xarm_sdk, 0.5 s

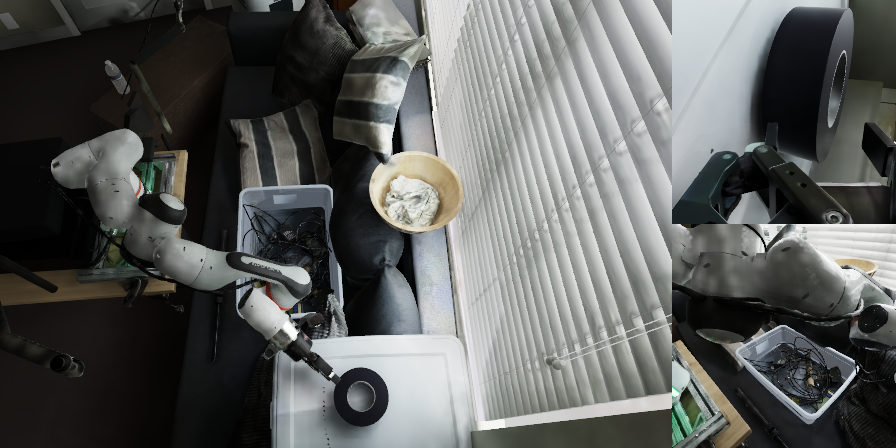R 657 -627 417, 68 -62 -40, 29 -27 92, 65. Camera 660 -790 1707, 2 45 -89, 100 -6 0
arm.set_servo_cartesian([657.1, -627.1, 416.8, 113.6, -0.1, 47.6])
arm.set_gripper_position(630)

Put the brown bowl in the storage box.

arm.set_servo_cartesian([659.7, -626.2, 416.2, 113.5, -0.2, 47.5])
arm.set_gripper_position(627)
